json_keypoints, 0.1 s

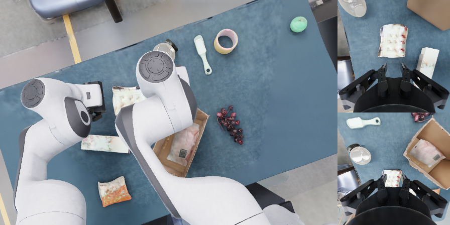R 604 51 180, -1 5 -100, -99 10 2, 47. L 645 255 106, -3 -20 -98, -99 15 0, 42. Camera 483 48 952, 7 -3 -100, -30 -95 0
{"right": {"points": [605.0, 44.4, 299.6, 636.9, 47.3, 179.2, 570.6, 54.0, 180.3]}, "left": {"points": [648.4, 278.8, 223.3, 614.4, 259.9, 105.6, 675.8, 250.6, 105.8]}}

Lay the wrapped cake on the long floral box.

{"right": {"points": [617.9, 44.1, 258.6, 651.1, 42.1, 138.6, 585.3, 52.4, 138.7]}, "left": {"points": [650.5, 279.1, 220.5, 616.4, 260.1, 102.9, 677.9, 250.9, 103.0]}}
